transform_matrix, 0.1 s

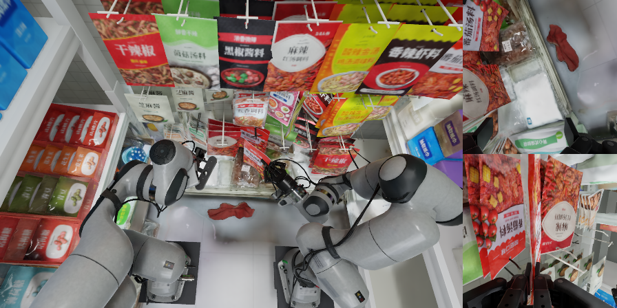R 420 -115 317, 70 70 13, -71 71 0, 6. L 327 162 411, 27 -12 -95, -87 40 -30, 90. Camera -37 23 1277, 45 1 -89, 4 -100 1
right matrix: 0.090 -0.708 0.700 0.420 0.094 0.706 0.702 -0.115 -0.991 0.003 0.130 0.317; gripper: 0.006
left matrix: -0.421 -0.865 0.272 0.327 -0.907 0.402 -0.124 0.162 -0.002 -0.299 -0.954 0.411; gripper: 0.090

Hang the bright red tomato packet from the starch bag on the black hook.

right matrix: 0.105 -0.706 0.700 0.423 0.103 0.708 0.699 -0.118 -0.989 -0.001 0.147 0.326; gripper: 0.000
left matrix: -0.421 -0.865 0.272 0.326 -0.907 0.403 -0.124 0.162 -0.002 -0.299 -0.954 0.411
